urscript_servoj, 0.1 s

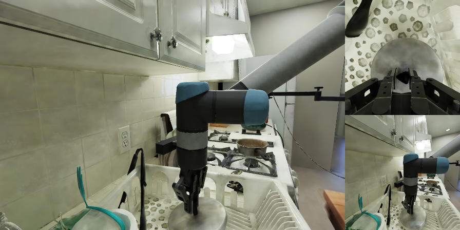R joints -184 -67 103 -127 -90 24, 591 94 91, 1 0 -100, -47 -88 0, 20. Camera 567 486 380, 17 -97 -15, -99 -17 -2
servoj([-3.2082, -1.1691, 1.8056, -2.2147, -1.5761, 0.4239])
rq_move(195)

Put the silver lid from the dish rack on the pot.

servoj([-3.1903, -1.2703, 1.8411, -2.2375, -1.6175, 0.4395])
rq_move(254)
